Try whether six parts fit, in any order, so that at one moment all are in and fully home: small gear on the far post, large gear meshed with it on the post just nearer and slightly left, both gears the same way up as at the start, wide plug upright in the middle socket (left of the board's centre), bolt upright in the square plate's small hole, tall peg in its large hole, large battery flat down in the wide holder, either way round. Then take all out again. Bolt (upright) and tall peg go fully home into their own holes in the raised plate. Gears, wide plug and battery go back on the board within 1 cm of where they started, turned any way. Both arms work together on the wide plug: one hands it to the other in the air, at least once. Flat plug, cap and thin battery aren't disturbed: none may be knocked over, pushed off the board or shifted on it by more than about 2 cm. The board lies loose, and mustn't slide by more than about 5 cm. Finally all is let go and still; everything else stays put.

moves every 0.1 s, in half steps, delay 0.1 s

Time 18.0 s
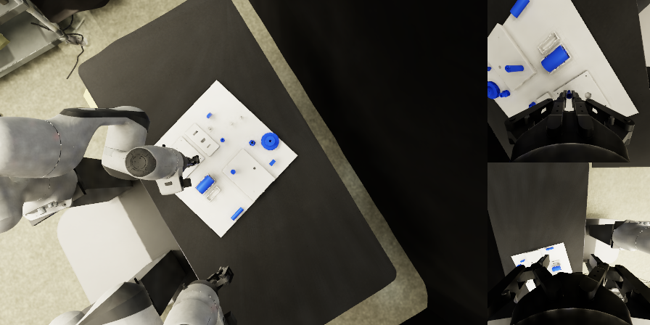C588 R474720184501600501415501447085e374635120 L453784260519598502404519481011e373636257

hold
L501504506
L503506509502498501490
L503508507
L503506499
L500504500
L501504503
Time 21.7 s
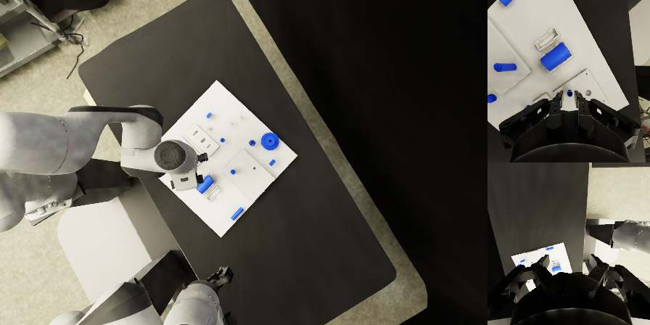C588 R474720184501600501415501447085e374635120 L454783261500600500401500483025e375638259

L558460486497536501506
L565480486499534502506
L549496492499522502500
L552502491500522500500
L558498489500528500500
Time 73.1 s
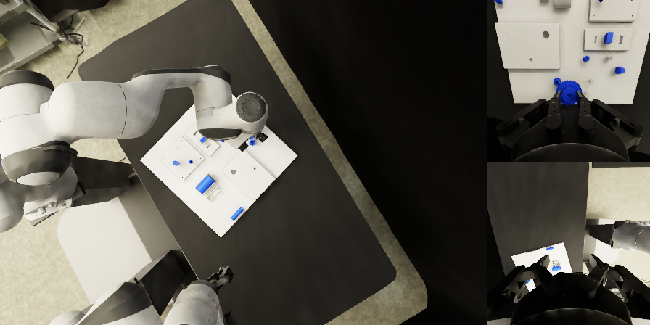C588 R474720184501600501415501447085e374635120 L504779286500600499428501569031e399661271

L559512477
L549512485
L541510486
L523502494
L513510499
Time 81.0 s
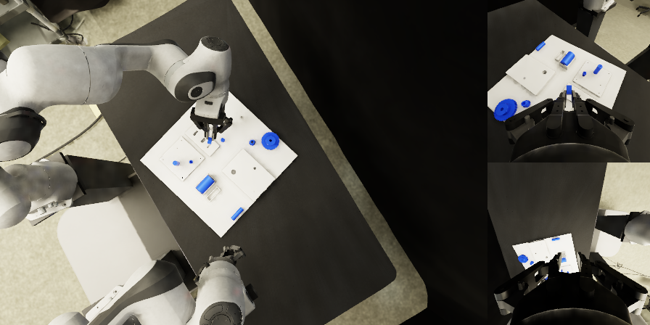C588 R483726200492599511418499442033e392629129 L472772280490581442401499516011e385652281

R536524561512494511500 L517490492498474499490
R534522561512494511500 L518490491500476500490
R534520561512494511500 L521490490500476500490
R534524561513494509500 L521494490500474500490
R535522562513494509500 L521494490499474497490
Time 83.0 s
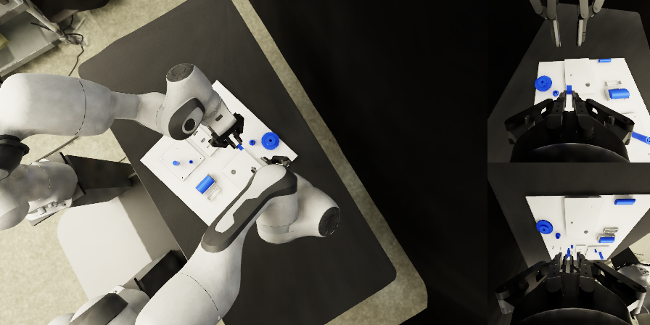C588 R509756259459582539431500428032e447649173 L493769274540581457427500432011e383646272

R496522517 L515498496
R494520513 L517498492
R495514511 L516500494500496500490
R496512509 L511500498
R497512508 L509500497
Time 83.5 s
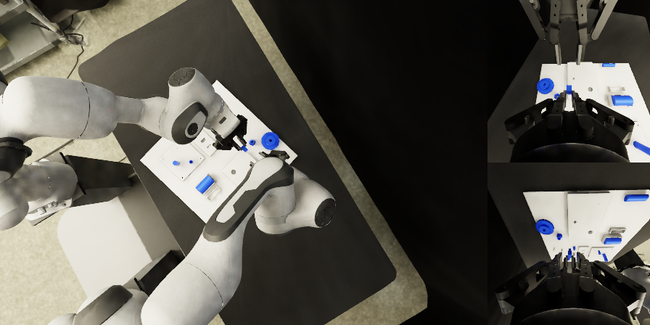C588 R508761263459582539431500428032e449652176 L497769273542581459430500429011e384647272

R496514509 L509500497
R496514509 L511502498500498500490
R497510508 L508502498
R499504504 L504500498
hold
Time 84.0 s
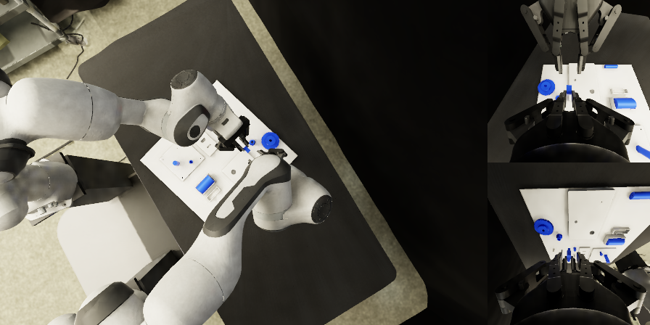C588 R507764264459582539431500428032e449653177 L498769272542581460431501428011e385647271

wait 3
R494512508497500501500
R489522512496500499500
R488524514
R492518509497500498500
R495512504
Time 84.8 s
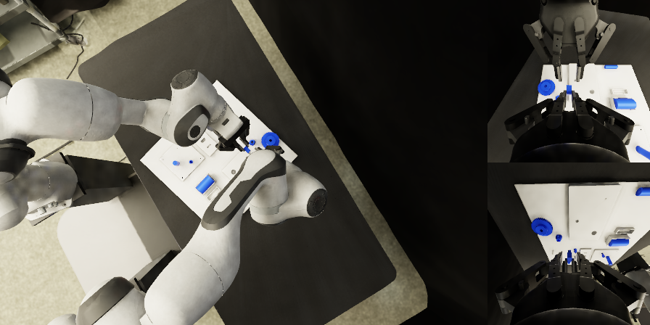C588 R505767267459583538431499428032e449655179 L498769272543581460431500428011e385647271

R495514504
R493516507
R495510504
R495508504
R495510504
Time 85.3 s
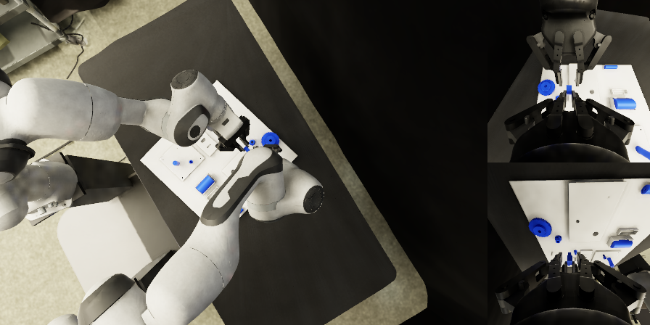C588 R504770268459584537431499428032e449656180 L498769272543581460431500428011e385647271

R494510506
R496506502498500499468
R499500502500500500468
R500500500500500500471
R501500498500502500481
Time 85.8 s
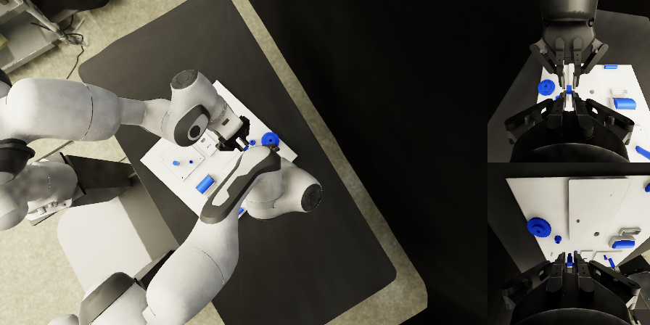C588 R503772269460584537431499428015e450656180 L498769272543581460431500428011e385647271

R501500498500502500488
R501500498500500500489
R500500500498500499489
hold
L500500500500500500515
L500500500500500500515
L500500500500500500515
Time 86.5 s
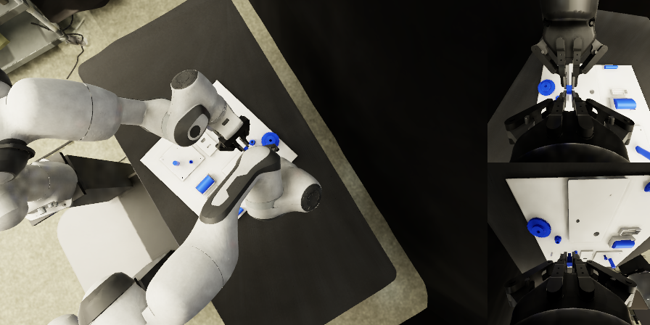C588 R503772269460584537431499428011e449656180 L499769272543581459431500428015e385647271

L500502500500498500508
L493486507
L486470514
R518502491502500501490 L466460515500502500500
R536504483 L451466508502504501500
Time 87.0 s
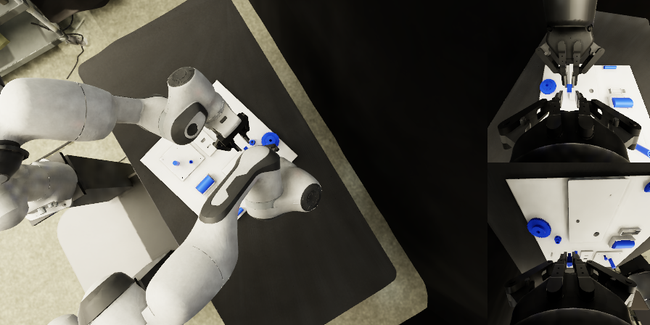C588 R503772268460584537431499428011e450657180 L497765274543581460431501427027e382645270

R557508476503498502490 L452484499506512502500
R564512473505496503490 L464494493511520502500
R566514477505496503490 L471500493511522505500
R541510486 L482502498508512503500
R534520489 L477500494508514503500
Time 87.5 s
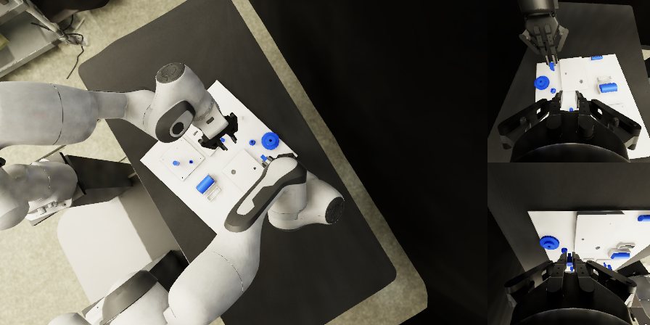C588 R517774262458582539432499427011e457663179 L487762274536584460422504437027e376640266

R539532488 L468504490513522502500
R544534484 L468502493512520503500
R527546489 L465502491512522503500
R503554502 L460504488515530503500
R496550509 L451506487518532505500
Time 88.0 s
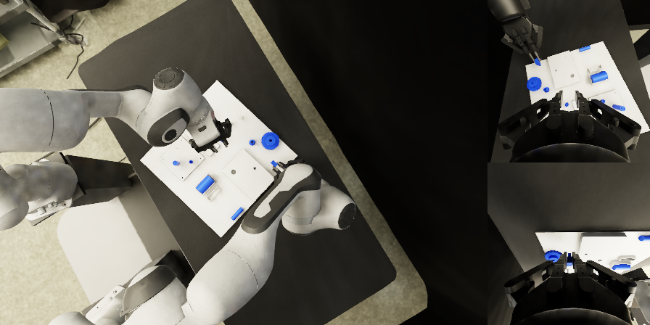C588 R525783258458582538432499427011e463670179 L479763271527589463411508455027e373637263

R502534504 L453504488518532505500
R506508502 L455504489518532505500
R503506502 L455506489518532505500
R498508503 L452504489519532503500
R499504504 L453504488519532503500
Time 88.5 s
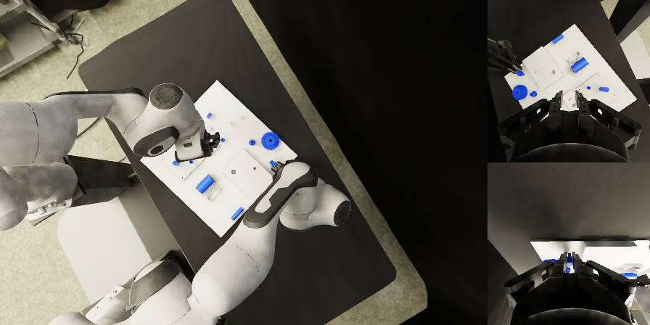C588 R524790259458582538432499427011e464674181 L467764267513595472402510485027e368634258

L455504489519532503500
L456506490519532503500
L457508488518532502500
L455508489518532502500
L455512489519530503500
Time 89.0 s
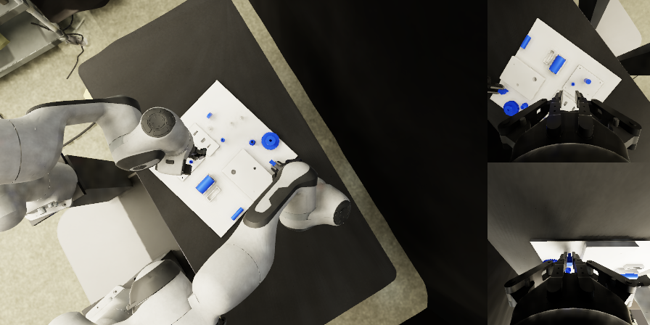C588 R524790259458582538432499427011e464675181 L455765264504599485402507517027e362631252

L459514489519530503500
L462522489515526503500
L465524491511518502500
L475518495507510500500
L487518498
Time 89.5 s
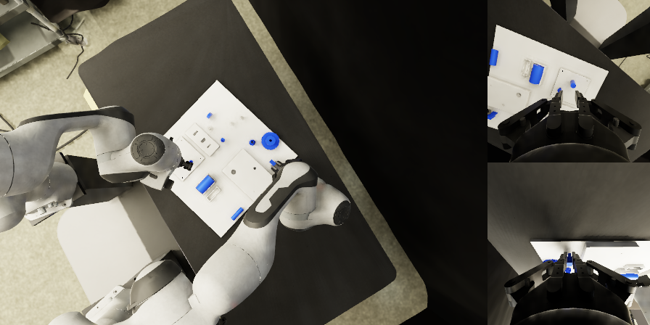C588 R525790259458582539432499427011e465675181 L444770261499600497408500539027e359630248

L492520497
L495524497
L497520498
L498514499
L497514501
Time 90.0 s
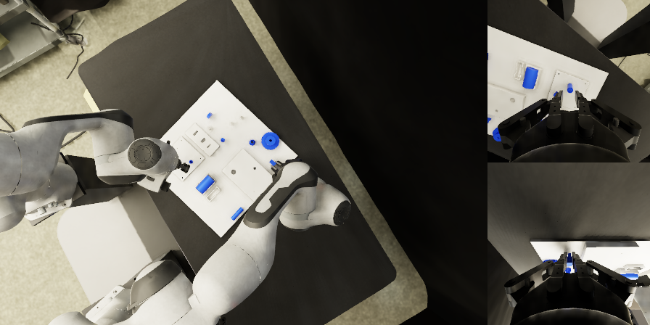C588 R525790259458582539432499427011e465675181 L442775260499600498408500540027e360631249

L497516501
L497516501
L498510499
L500504500
hold
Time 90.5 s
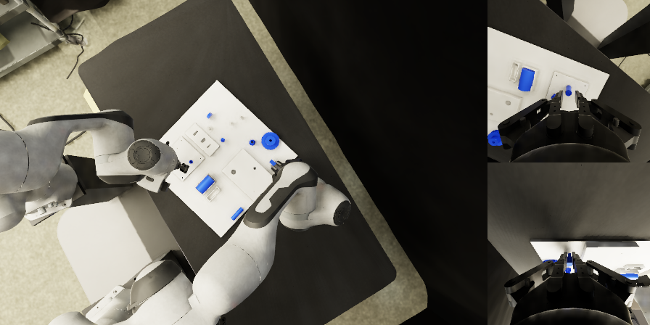C588 R525790259458582539432499427011e465675181 L441778260499600498408500540027e362631251

hold
hold
R500504500501500503490 L503520499
R500506500 L503540499
R501506498501498503514 L503540499
R501502498502498501514 L503524502
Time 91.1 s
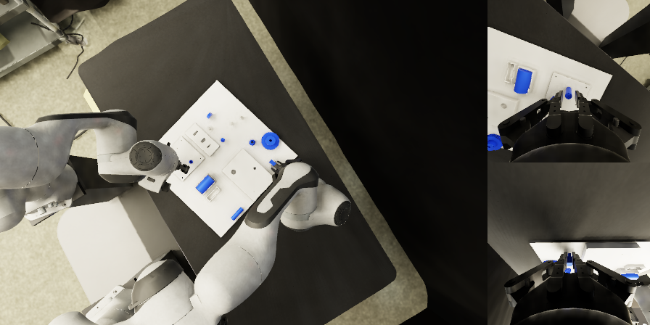C588 R525790259457581539432499427011e465676181 L441783260499600498408500540027e366632253

R500502500500500500514 L503502502500500500473
R500500500500500500506 L501498498500500500473
R499478502 L501500498500500500475
R498460499 L501500498500500500484
R505436489 L500500500500500500485
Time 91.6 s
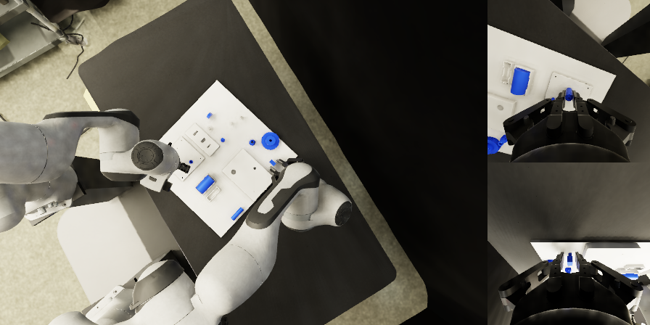C588 R525789259457581540432500426025e465675180 L441784260500600498408500540015e368634255

R510432478 L500500500500500500485
R510454478
R517468468 L500490500
R527476456 L500480500
R538464444 L500470500
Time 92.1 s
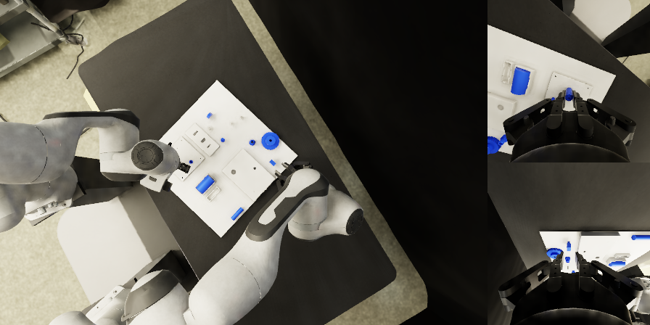C588 R528776254457581539432500426025e464669176 L441784260500600498408500540015e368633254

R522470464 L500480500
R518480469 L512482496498500499490
R525484463 L529478493498500496490
R542472441 L542466492496500495490
R526478457 L522478496
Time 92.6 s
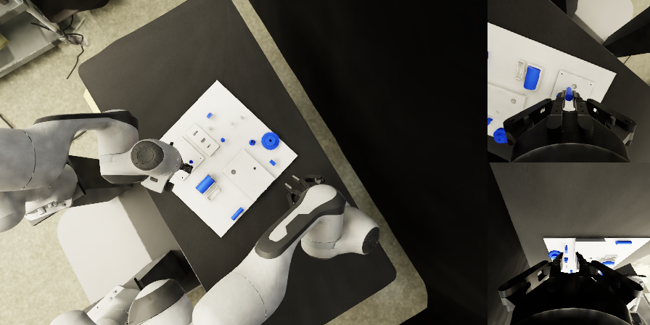C588 R537770243457581539432500427025e465667172 L446777259502600498408503540015e365632252

R511488481 L533488493498500496490
R506496492 L554494491497500493490
R516490480 L577492486496500492490
R515490478 L546498492
R503496492 L541500493499500497490
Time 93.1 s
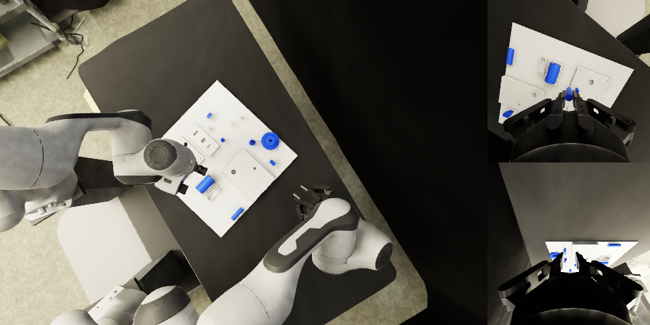C588 R541766237457581540432500427025e467667169 L458774257507600495409508540015e369634254

R497502505 L553498490499500494490
L578500485497500491490
R502500497 L548504494
L543506497498500496490
L548502494498500496490
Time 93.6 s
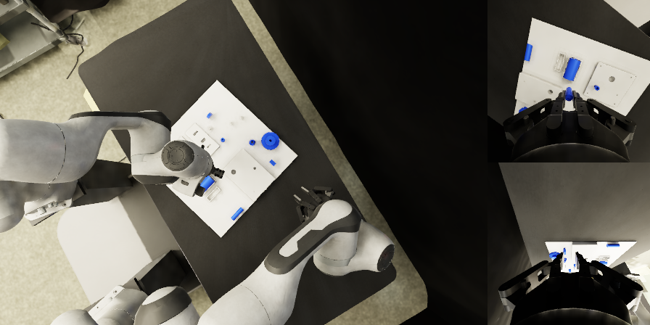C588 R541766237457581539432499426025e467667169 L471774255512599493409513539015e376638257

L563504489497500493490
L549510492
L524504500
L517506497
L516512498
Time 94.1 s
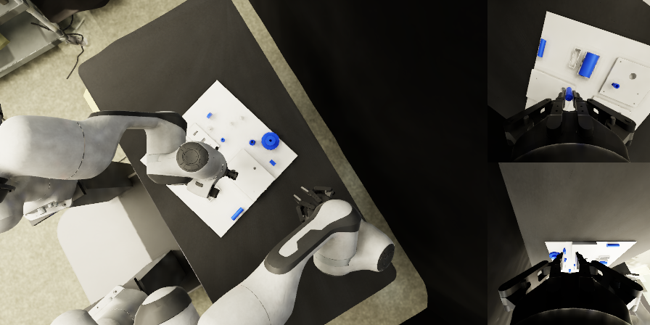C588 R541766237456581539432499426025e467667169 L482775253515599492410517539015e382642259

L518516498
L518514498
L513508499
L513506499
L513510499
